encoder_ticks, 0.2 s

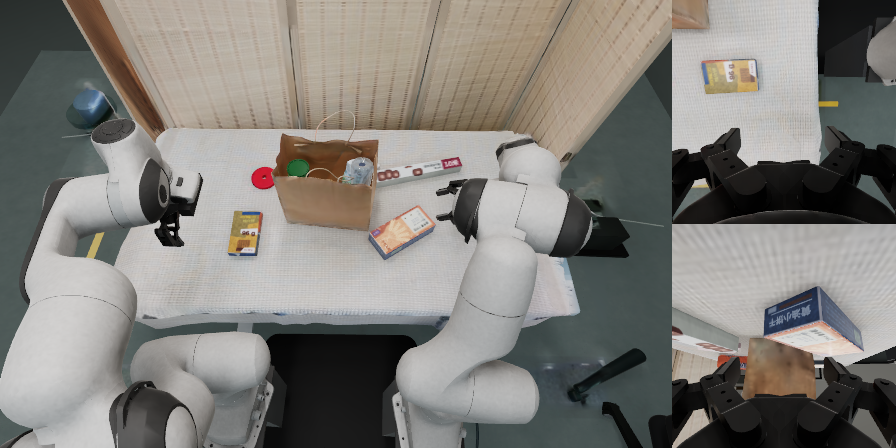R joints -6 38 -19 -107 64 97 -13, 564 -290 95, 4 84 -53, -100 5 0, 85. L joints 8 -43 13 -152 8 111 59, 306 378 319, 2 -1 -100, -100 -2 -2, 85. Camera -122 -13 1114, 50 3 -86, 8 -100 0
1980,2475,1828,833,2775,3151,1896,85,2143,1560,2196,315,2143,3311,2717,85

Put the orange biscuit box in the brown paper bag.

1983,2479,1831,827,2782,3158,1890,85,2143,1560,2196,315,2143,3311,2717,85
